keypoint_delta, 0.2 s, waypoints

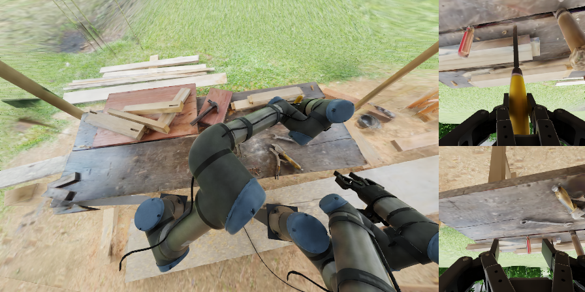R 536 597 112, 7 68 73, -99 -1 11, 60. L 392 557 487, 5 70 71, -100 0 7, 26. Camera 764, -5 91 41, 100 6 0

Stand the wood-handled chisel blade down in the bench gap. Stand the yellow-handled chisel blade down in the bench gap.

R500500500495500500504500499 L504511509527499497475499501
